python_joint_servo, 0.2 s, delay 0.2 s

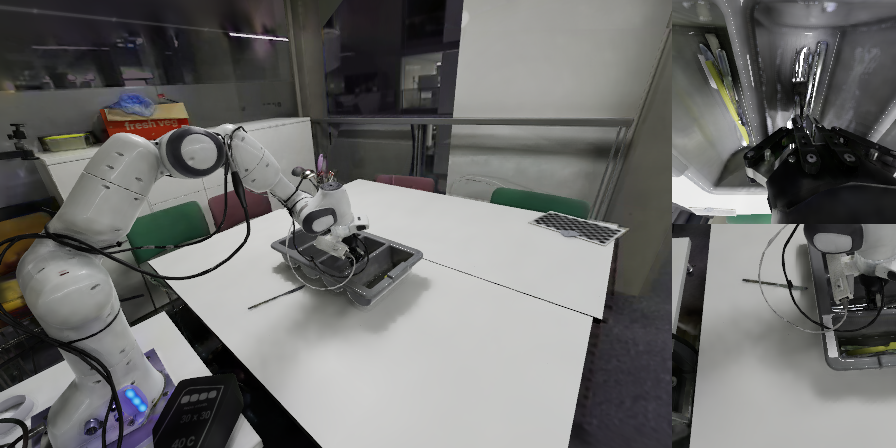R joints 6 43 -12 -100 22 156 -20, 721 -73 56, 26 0 -97, 1 100 0, 14. Camera 51 -684 650, 63 65 -42, 69 -72 -7
arm.servo_j([0.100, 0.748, -0.205, -1.739, 0.388, 2.720, -0.350])
arm.gripper.move(0.014)

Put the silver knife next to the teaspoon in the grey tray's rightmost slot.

arm.servo_j([0.133, 0.642, -0.240, -1.810, 0.362, 2.673, -0.328])
arm.gripper.move(0.015)
